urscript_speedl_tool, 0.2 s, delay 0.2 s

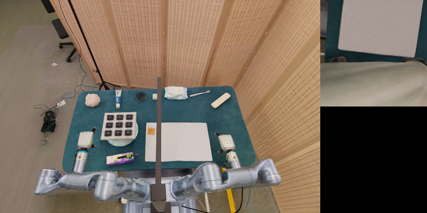R 370 1145 429, -39 90 22, -12 -29 95, 103, tips -24 69 138, -34 157 144, -32 80 87, -47 77 77, -62 78 66. L -432 1090 451, 26 86 44, 0 -46 89, 97, tips 2 67 139, 15 153 142, 24 77 98, 36 78 78, 52 78 69. Camera 1287, -1 85 53, 100 1 0

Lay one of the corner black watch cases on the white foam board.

speedl(in_tool([0.000, 0.000, 0.000, 0.00, 0.00, 0.00]), a=5) # right
rq_move(0) # right
set_thumb([0.000, 0.000, 0.000]) # right
set_index([0.000, 0.000, 0.000]) # right
set_middle([0.000, 0.000, 0.000]) # right
set_ring([0.000, 0.000, 0.000]) # right
set_little([0.000, 0.000, 0.000]) # right
speedl(in_tool([-0.021, 0.042, 0.067, 0.38, -0.02, -0.13]), a=5) # left
rq_move(124) # left
set_thumb([-0.004, 0.034, -0.026]) # left
set_index([0.003, -0.041, 0.000]) # left
set_middle([0.000, 0.000, 0.000]) # left
set_ring([0.000, 0.000, 0.000]) # left
set_little([0.000, 0.000, 0.000]) # left
